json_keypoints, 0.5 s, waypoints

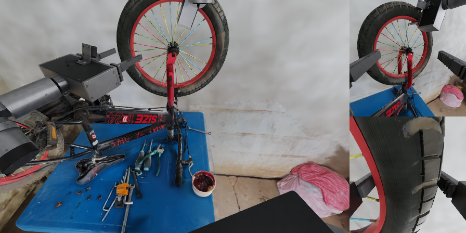R 789 -298 727, 95 -33 -1, -9 -31 95, 66. L 610 -38 600, 63 -78 5, -78 -63 0, 91. Base. Head -19 38. Camera 135 -19 748, 74 -26 -62, -32 -95 0
{"right": {"points": [675.6, -259.4, 728.3, 793.2, -285.2, 686.2, 785.0, -311.6, 767.8]}, "left": {"points": [535.0, 54.9, 593.7, 567.1, -73.3, 600.1, 653.6, -3.3, 599.9]}, "base": [0.0, 0.0, 0.000], "head": [-0.328, 0.668]}

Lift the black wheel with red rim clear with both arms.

{"right": {"points": [675.5, -259.6, 717.1, 792.2, -289.1, 688.6, 785.9, -307.7, 745.4]}, "left": {"points": [534.9, 55.4, 592.7, 566.6, -72.9, 599.1, 653.6, -2.7, 599.1]}}
